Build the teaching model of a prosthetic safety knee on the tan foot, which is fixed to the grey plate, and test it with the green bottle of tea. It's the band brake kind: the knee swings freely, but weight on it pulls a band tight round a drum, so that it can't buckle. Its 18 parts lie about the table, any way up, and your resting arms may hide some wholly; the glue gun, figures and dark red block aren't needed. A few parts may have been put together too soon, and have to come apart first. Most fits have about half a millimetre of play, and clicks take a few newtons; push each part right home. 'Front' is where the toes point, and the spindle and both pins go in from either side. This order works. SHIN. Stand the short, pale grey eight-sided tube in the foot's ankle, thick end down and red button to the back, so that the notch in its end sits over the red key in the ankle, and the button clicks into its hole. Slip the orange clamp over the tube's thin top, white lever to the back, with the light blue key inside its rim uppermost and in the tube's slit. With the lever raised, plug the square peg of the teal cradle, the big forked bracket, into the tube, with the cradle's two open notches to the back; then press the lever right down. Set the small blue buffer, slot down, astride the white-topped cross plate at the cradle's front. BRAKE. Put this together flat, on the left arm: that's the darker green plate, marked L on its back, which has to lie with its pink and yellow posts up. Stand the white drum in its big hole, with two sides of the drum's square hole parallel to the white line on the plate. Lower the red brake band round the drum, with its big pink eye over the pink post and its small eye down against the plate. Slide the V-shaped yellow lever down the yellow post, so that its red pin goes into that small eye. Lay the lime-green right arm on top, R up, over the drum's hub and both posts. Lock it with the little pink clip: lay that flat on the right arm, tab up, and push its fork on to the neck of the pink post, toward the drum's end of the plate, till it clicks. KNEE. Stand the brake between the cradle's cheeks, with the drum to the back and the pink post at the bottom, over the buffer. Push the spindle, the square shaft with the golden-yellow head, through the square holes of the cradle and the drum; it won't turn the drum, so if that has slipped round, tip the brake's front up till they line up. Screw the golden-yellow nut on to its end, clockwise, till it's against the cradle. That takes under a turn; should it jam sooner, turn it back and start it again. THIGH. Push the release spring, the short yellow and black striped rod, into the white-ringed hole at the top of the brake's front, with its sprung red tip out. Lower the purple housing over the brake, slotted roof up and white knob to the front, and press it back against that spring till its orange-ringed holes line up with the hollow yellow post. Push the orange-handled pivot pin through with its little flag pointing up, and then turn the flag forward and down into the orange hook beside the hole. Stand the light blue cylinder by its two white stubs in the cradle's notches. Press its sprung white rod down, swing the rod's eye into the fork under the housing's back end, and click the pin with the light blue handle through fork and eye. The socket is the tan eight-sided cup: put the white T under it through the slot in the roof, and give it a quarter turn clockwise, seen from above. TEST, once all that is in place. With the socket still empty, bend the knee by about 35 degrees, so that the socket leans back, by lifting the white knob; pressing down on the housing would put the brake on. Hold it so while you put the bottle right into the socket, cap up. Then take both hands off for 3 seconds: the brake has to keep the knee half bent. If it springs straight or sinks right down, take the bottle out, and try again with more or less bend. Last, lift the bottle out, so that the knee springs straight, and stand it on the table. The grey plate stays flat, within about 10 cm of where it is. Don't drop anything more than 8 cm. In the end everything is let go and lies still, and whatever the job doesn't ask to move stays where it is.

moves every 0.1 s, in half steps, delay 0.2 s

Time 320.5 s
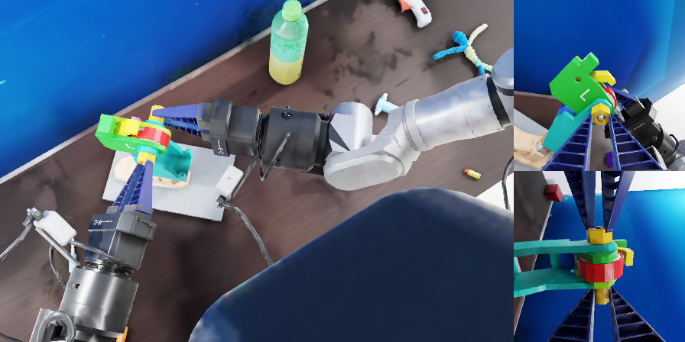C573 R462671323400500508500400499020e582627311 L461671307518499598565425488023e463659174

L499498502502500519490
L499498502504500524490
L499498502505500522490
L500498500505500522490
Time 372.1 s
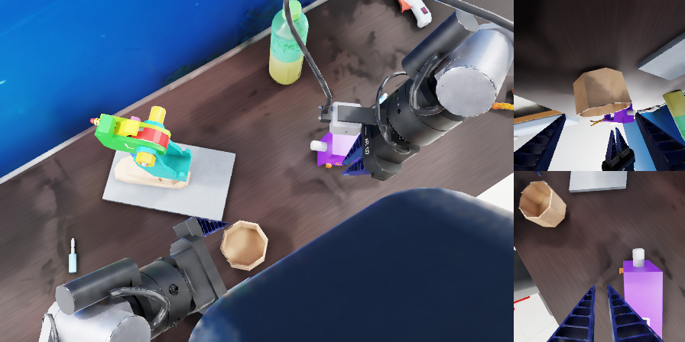C573 R538700313452586483503521598018e616597303 L495705279552574543456480587094e447656183

L499486497526514515500e534506472
L496486498527514517500e535506473
L493486497528514520500e537504469
L488486497529514523500e538502467
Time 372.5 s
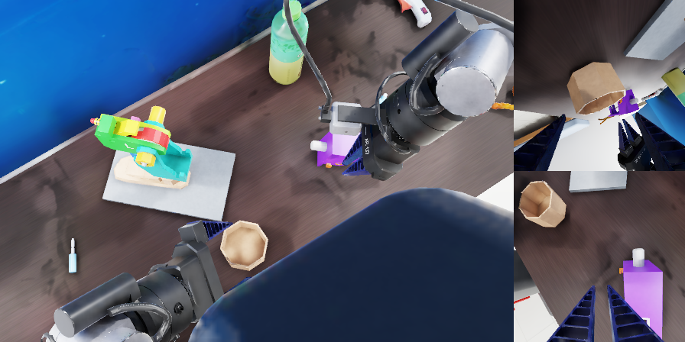C573 R538700313452586483503521598018e616597303 L495703279550571550467462587094e452657178

L484486497528514525500e540500468
L481486493526514528500e542498469
L477488491526514530500e544496468
L474488490525514532500e545494466
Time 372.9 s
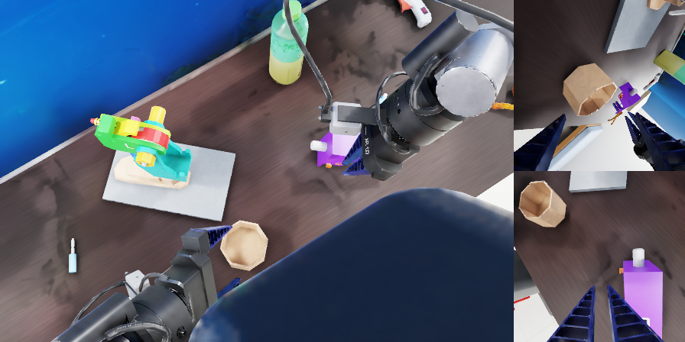C573 R538700313452586483503521598018e616597303 L493700277544568559488439578094e461657171

L467490486524512534500e545492466
L465490485523512535500e546488464
L460492481519512538500e547486467
L459492478517512539500e548486470
